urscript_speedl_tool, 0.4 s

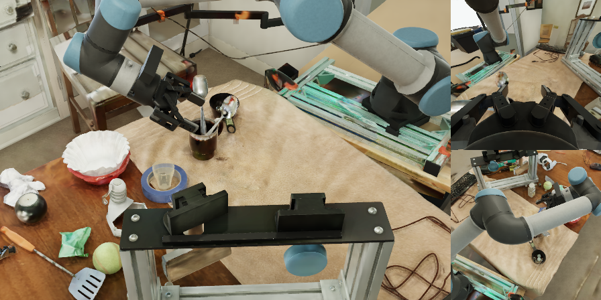R -61 726 934, 85 52 -7, -14 9 -99, 76. Camera 910, 0 67 75, 100 0 0

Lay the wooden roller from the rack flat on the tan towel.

speedl(in_tool([0.087, 0.248, -0.014, -0.68, -0.11, 0.43]), a=5)
rq_move(26)
